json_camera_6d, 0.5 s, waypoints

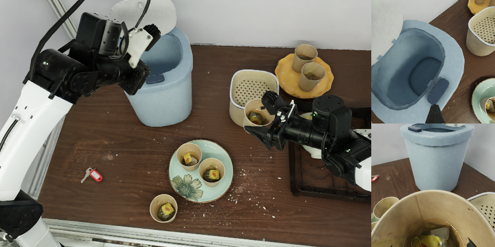R 177 -12 728, -76 -26 60, 54 -76 36, 65. L -98 -130 682, 42 -20 89, 72 66 -19, 0. Camera 862, -7 -46 -89
{"right": {"position": [0.177, -0.012, 0.728], "rotation": [-0.363, -0.594, -0.718, 0.538, -0.763, 0.359], "gripper": 0.065}, "left": {"position": [-0.098, -0.130, 0.682], "rotation": [0.549, -0.724, -0.418, 0.724, 0.662, -0.195], "gripper": 0.000}}

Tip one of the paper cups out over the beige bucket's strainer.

{"right": {"position": [0.178, -0.021, 0.730], "rotation": [-0.352, -0.603, -0.716, 0.559, -0.749, 0.356], "gripper": 0.063}, "left": {"position": [-0.100, -0.131, 0.682], "rotation": [0.549, -0.725, -0.416, 0.726, 0.661, -0.193], "gripper": 0.000}}
